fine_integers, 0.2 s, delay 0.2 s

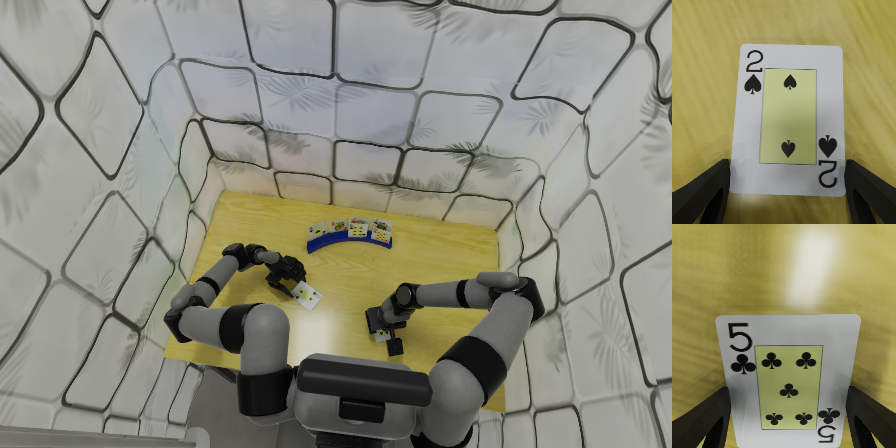R 266 -92 12, 1 0 -100, -30 95 0, 62. L 353 188 13, -31 -56 -77, -87 49 0, 62. Camera -83 43 1210, 49 3 -87, 11 -99 3
26604,-9234,1188,-4694,30929,25,6180,35261,18774,1294,12602,-21650,4591,6165

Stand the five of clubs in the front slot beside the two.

26509,-9268,3146,-2878,31197,57,5634,35028,18800,1094,12620,-21618,4512,5832
